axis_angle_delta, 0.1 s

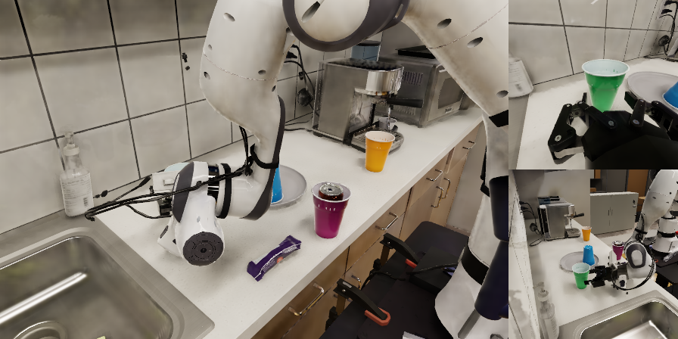R 665 109 184, 84 -49 -25, -50 -86 0, 86. Camera 5 545 654, 61 -65 -46, -73 -69 0

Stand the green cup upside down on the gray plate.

position: 2.3 -0.9 -0.7; rotation: -0.51 0.01 0.86 0.4; gripper: 8.7
